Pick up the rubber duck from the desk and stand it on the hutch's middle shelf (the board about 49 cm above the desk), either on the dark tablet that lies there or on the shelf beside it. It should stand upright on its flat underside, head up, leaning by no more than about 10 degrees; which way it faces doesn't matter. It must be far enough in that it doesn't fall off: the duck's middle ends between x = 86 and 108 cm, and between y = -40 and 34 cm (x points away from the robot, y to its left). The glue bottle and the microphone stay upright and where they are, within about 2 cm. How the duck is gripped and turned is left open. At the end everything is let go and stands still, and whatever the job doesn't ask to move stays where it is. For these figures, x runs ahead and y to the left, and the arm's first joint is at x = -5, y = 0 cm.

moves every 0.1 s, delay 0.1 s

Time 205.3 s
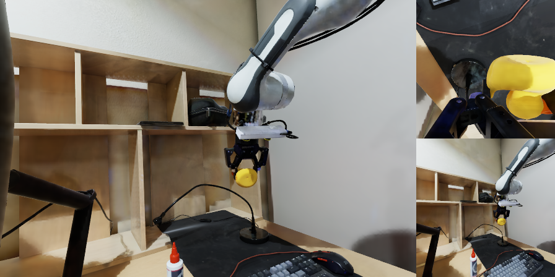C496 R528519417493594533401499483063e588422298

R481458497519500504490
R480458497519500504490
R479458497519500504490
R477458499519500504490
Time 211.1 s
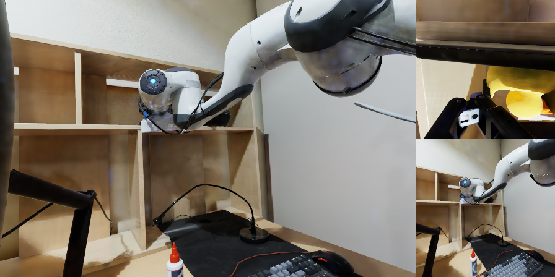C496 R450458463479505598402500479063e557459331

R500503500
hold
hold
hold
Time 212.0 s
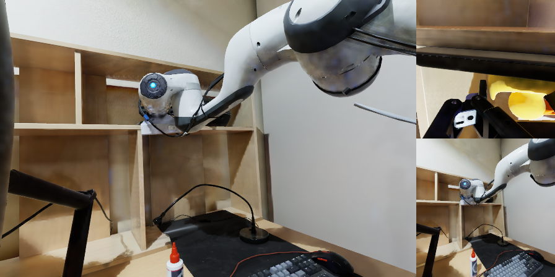C496 R451459463480504598402500480079e557459331

R500499500500500500510
hold
hold
hold
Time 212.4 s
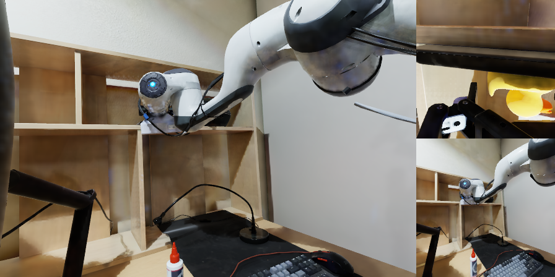C496 R451459463479504598402500479089e557457330

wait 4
R503499486
R506498471
R510495460
R512494464
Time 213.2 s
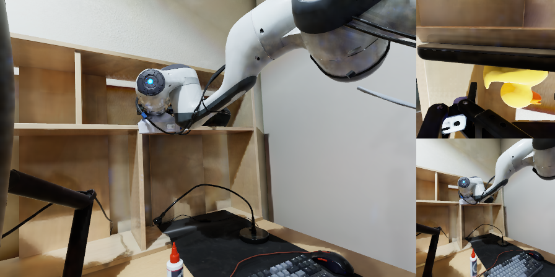C496 R452457453480504598402500480089e560450326

R510498473
R506500485
R505497487
R505496487
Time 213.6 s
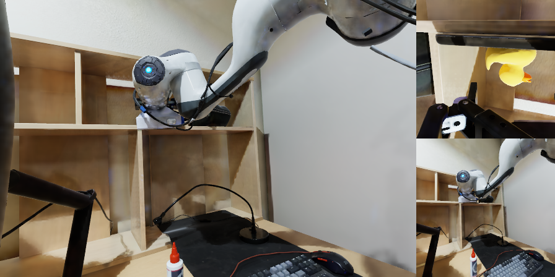C496 R454456445480504598402500480089e565440318

R505496485
R505496488
R504498492
R503499493
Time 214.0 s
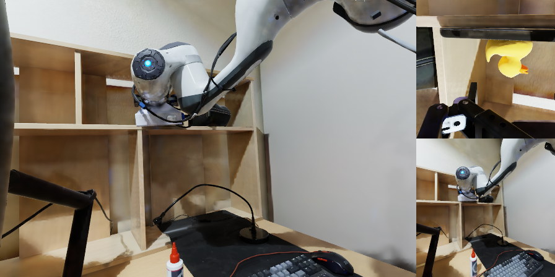C496 R455455441480504598402500480089e566437315

R503498492
R503498492
R504498493
R503499495
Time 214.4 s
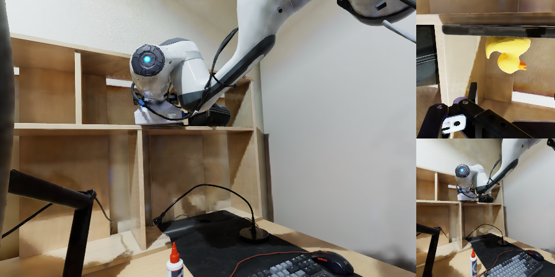C496 R455454438480504598402500480089e567435314

R502500498
hold
hold
hold
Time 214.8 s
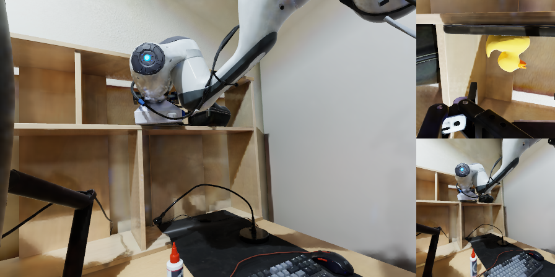C496 R456454437480504598402500480089e567435313

hold
hold
hold
hold
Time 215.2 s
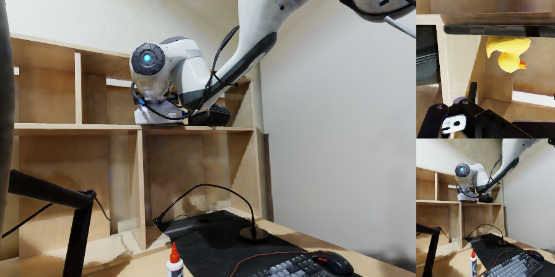C496 R456454437480504598402500480089e568435313

hold
hold
hold
hold
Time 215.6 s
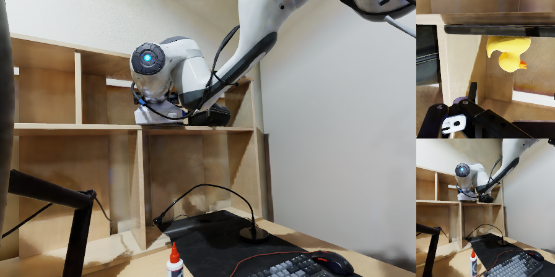C496 R456454437480504598402500480089e568435313

hold
hold
